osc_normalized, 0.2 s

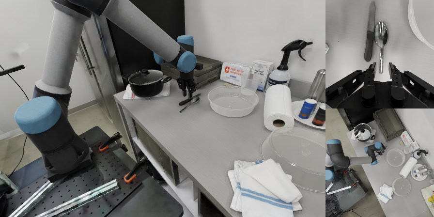R 623 95 92, 0 0 -100, 25 -97 0, 30. Camera 164 -550 545, 35 75 -56, 87 -49 -12

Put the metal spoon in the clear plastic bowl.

[-0.027, 0.002, -0.068, 0.000, 0.000, 0.000, 0.30]
